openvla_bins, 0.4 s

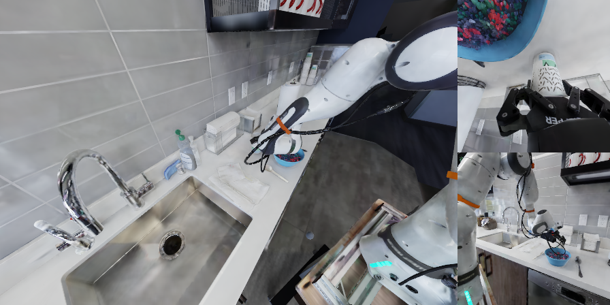R 181 -71 868, -24 21 95, -91 29 -30, 80. Camera 596, -3 -76 -65

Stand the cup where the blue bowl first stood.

128 129 128 128 128 128 255
